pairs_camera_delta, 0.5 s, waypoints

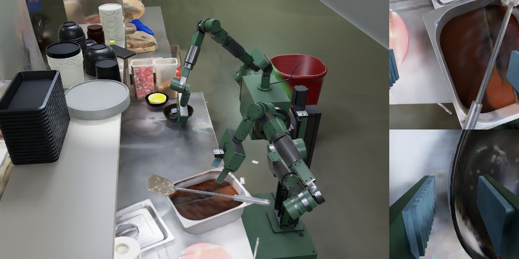R -87 -60 2166, -18 50 85, -10 -87 49, 31. L 86 158 1425, -41 77 48, -10 -56 82, 85. Camera 1243, 0 -83 -56

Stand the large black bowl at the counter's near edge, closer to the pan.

R: position x=+1 y=+3 z=+2 rotation rx=-0.1 ry=-0.4 rz=-0.2 grip=-31 | L: rotation rx=+0.1 ry=+0.4 rz=+0.0 grip=+1
